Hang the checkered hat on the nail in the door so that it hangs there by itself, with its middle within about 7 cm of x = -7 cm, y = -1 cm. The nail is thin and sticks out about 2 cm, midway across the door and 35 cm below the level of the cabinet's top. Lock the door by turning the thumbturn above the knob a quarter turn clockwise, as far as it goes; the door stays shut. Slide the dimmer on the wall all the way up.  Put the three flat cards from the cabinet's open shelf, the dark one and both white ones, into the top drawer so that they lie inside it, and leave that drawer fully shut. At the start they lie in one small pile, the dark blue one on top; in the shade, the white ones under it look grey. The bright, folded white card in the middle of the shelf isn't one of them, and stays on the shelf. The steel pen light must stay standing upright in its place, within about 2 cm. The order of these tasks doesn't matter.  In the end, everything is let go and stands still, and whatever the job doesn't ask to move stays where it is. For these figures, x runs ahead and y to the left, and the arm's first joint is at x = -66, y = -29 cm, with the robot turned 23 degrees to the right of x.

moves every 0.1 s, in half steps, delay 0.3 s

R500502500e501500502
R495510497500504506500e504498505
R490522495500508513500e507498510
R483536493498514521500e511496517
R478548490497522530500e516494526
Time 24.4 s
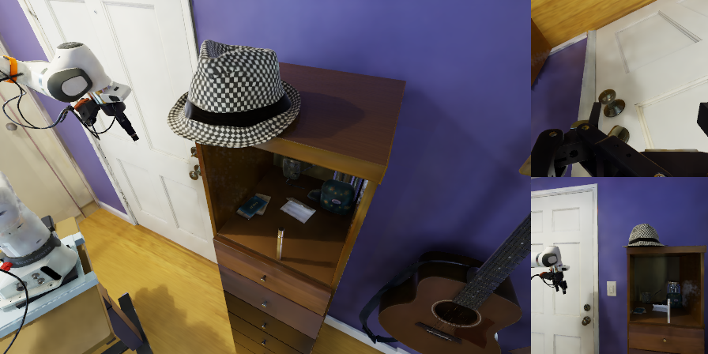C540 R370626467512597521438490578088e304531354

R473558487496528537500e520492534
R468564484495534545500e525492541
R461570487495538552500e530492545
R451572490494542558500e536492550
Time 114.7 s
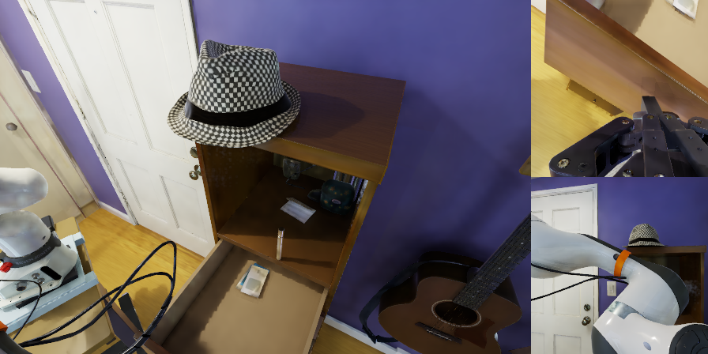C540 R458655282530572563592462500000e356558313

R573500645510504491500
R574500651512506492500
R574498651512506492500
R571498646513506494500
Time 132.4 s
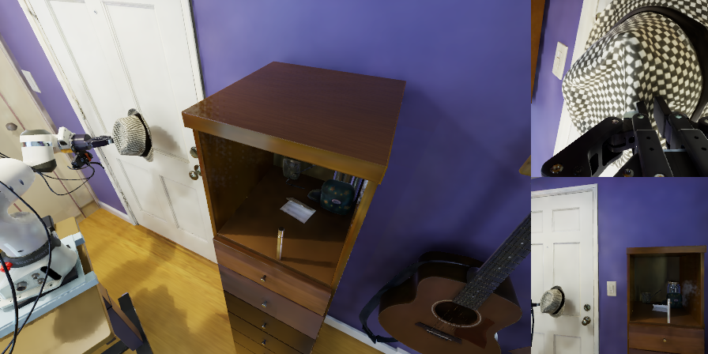C540 R323652504596502527473524594014e242595382

R449506547512480486490e497548503
R478494530507488488490
R494486521503492489490
R503482516501494489490
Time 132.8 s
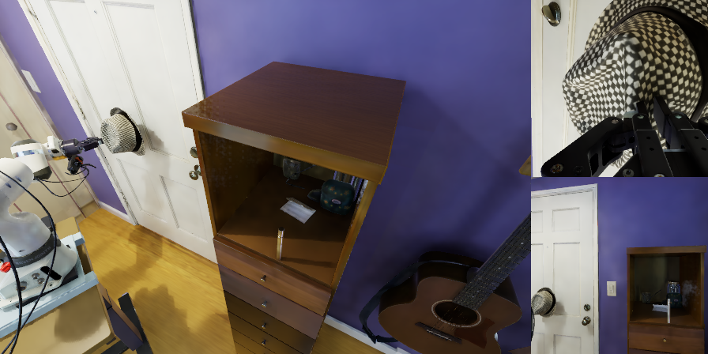C540 R306658513591495542459515590014e240606379

R506484513498496488490
R505484511498496488490
R503484511498496488490
R503488510500496492490
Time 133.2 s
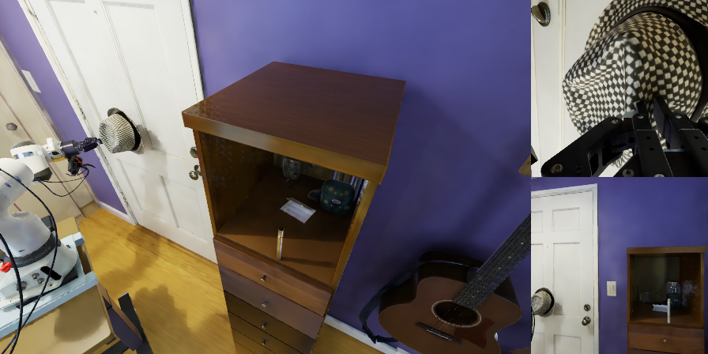C540 R306658514590493543458514590014e240608380

R502492506500498494490
R501494504
R499496502
hold
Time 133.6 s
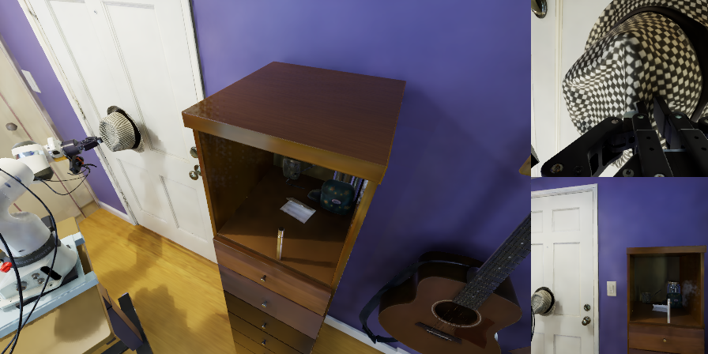C540 R306656515589490544458516589014e240608380

hold
hold
hold
hold
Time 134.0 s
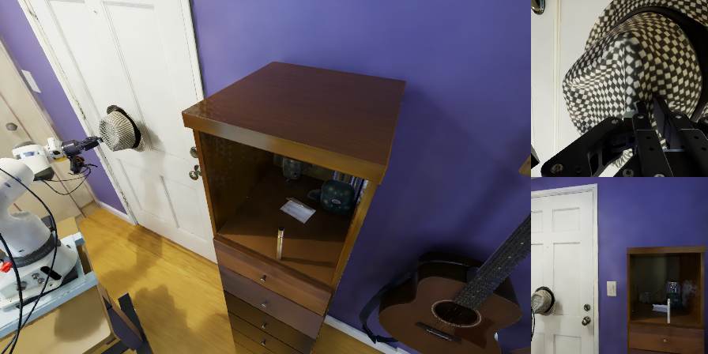C540 R306656516589490544458517589014e240609380

hold
hold
hold
hold
R510502518
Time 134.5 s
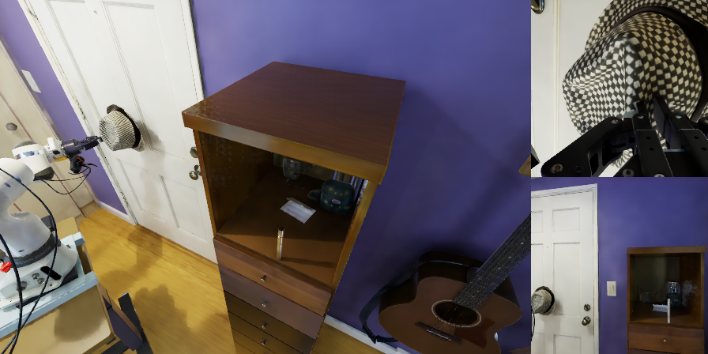C540 R306656516589489544458516589014e241609382

R519502536
R529504554
R535506569e519502570
R530510566e518498568
R523512556
R513518544
R506520536
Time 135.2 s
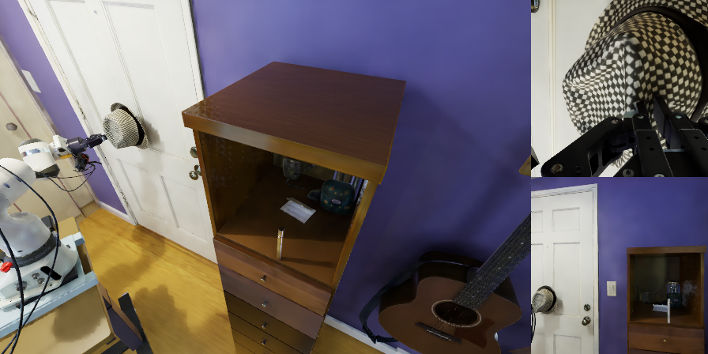C540 R311655524590488543459516590014e242610388

R499532525
R497546520e511498530
R497546520e512494532
R499554519497496505490
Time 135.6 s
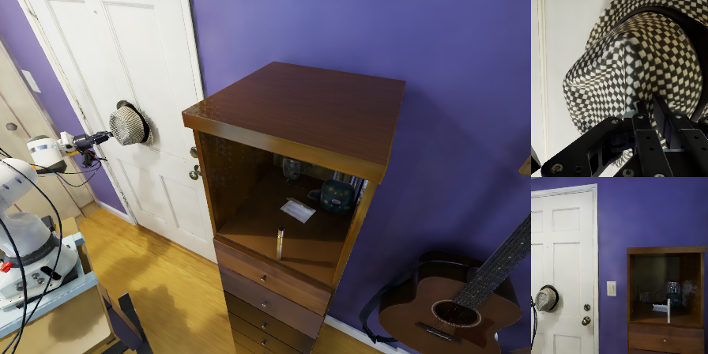C540 R313655527590488542460516590014e244610393

R503552516498498507490
R500500500500500500490
hold
hold
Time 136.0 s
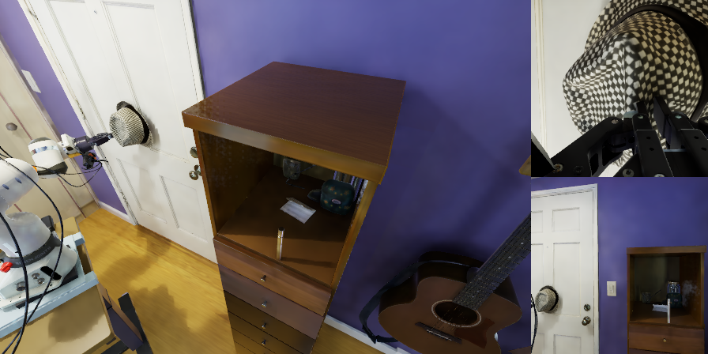C540 R312657528589486543459517590014e244611393

hold
R501502502499500502490
R501508504499500504490
R502514508498498507490
R503518510497498509490e507478517
R503528510497498509490e508480521
R503538510498498509490
R503538510498498509490
R503546510497498509490
R505546511496500507490e514482531
